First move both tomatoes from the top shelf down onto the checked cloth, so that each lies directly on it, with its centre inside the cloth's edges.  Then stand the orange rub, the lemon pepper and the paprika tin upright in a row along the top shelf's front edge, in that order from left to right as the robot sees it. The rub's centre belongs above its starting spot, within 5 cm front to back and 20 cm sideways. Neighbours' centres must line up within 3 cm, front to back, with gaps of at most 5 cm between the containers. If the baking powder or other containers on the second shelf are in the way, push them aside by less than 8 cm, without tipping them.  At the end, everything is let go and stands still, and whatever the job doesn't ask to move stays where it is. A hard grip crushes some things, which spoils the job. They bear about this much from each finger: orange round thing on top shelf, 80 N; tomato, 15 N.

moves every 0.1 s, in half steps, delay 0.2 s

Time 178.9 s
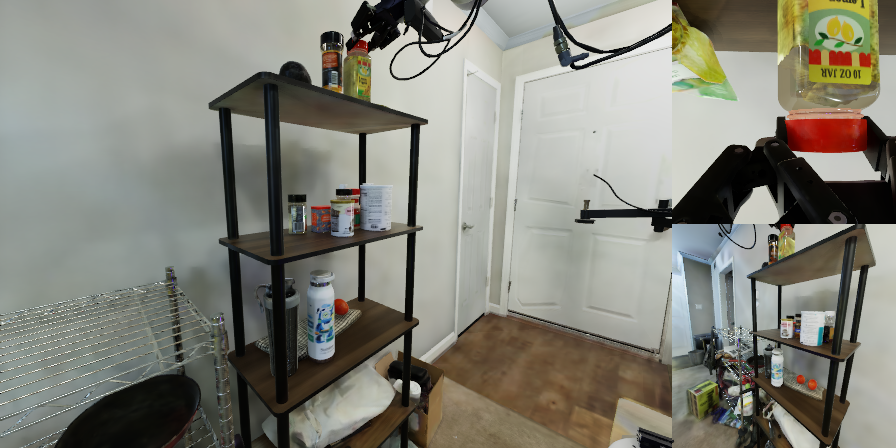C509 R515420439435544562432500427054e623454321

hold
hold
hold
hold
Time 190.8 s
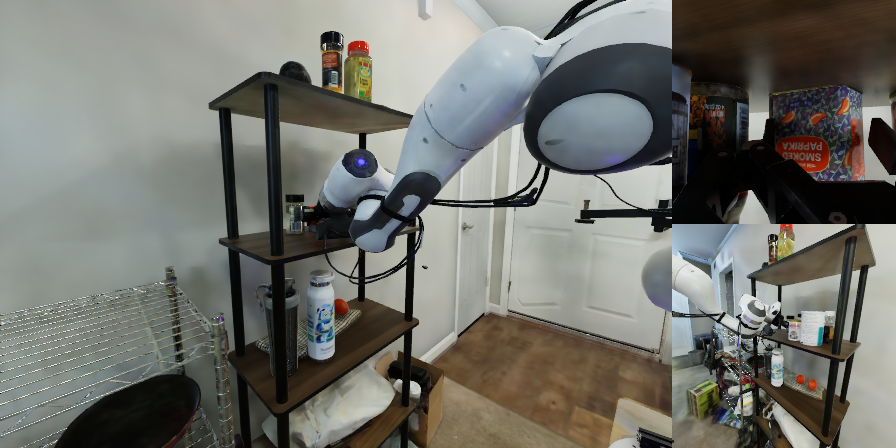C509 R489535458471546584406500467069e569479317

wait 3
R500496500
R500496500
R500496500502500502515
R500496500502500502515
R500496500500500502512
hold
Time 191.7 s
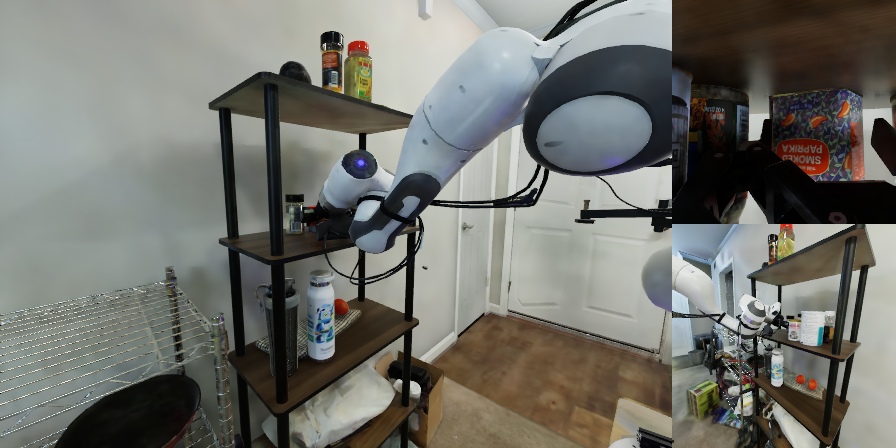C509 R489535458471546584406501467081e569479317

hold
hold
hold
hold
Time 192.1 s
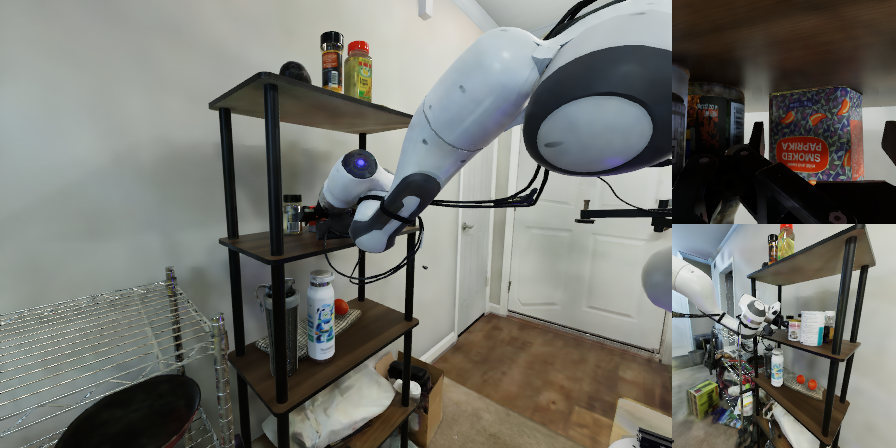C509 R489535458471546584406501467084e569479317

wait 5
R498502508
R497502514
R495502522500502500500
R491502528
R487500535
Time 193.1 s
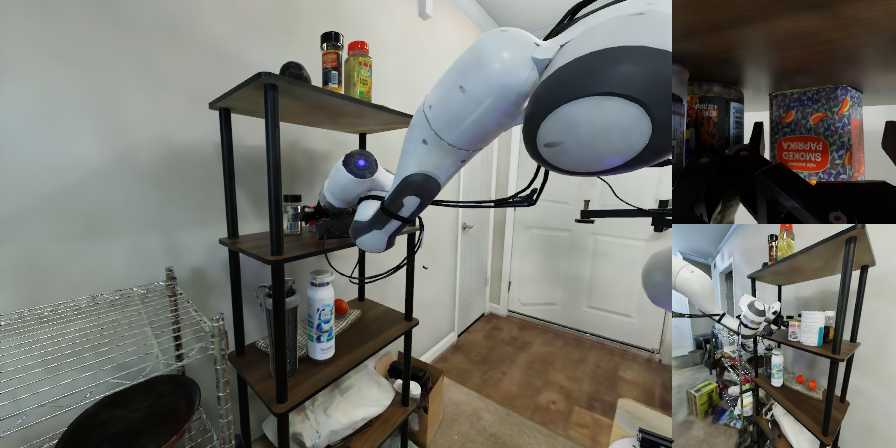C509 R489535459471546584406500467084e569479318

R485500537500504500500
R487500529
R489500522
R489500514
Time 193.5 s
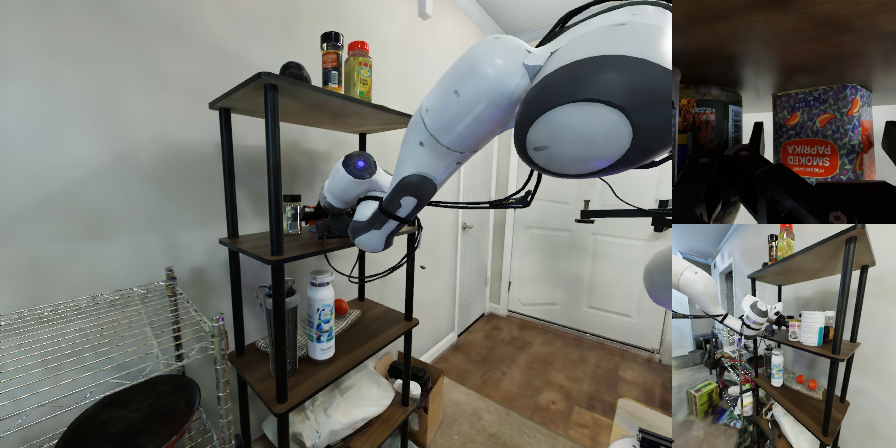C509 R489535462471546584405499468084e568480320

R488500512
R490500510
R490500510
R492500510
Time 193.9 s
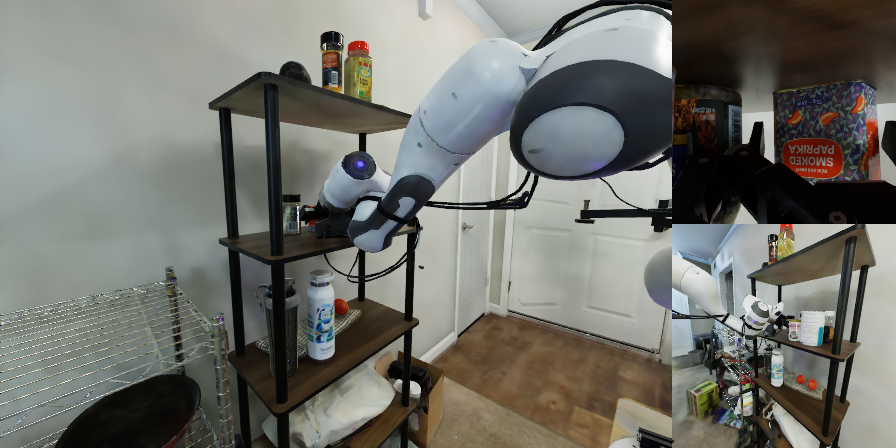C509 R489535463471546584405498468084e568480321

R494500508
R496500504
hold
hold
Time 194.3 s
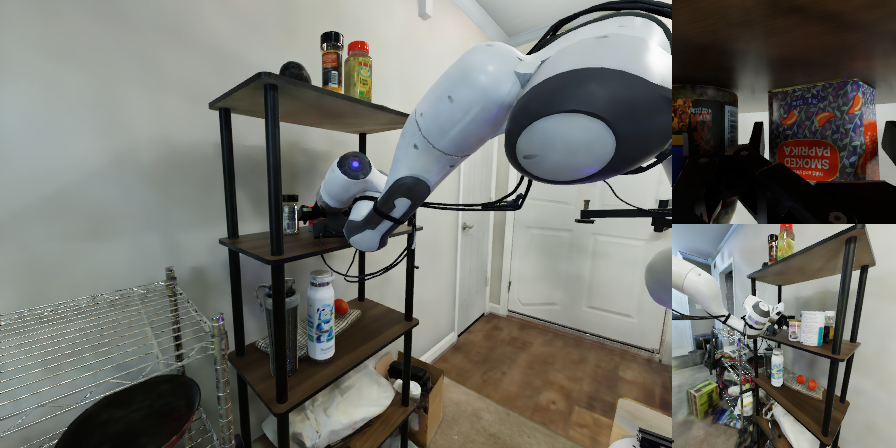C509 R488535464472546584405499469084e567481322

hold
hold
R502498498500500498460
R502500498500500498460
